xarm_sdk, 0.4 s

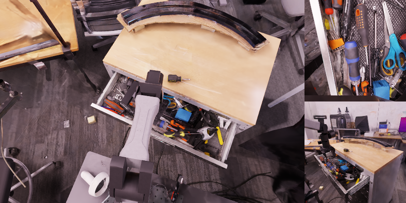R 374 77 -1, 7 6 -100, 99 -7 7, 53. Camera 168 -5 770, 30 17 -94, 44 -90 -2
arm.set_servo_cartesian([374.3, 77.3, -1.1, 176.1, -3.8, 86.0])
arm.set_gripper_position(604)

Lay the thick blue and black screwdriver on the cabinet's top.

arm.set_servo_cartesian([367.3, 78.9, -24.2, 181.0, 0.5, 91.4])
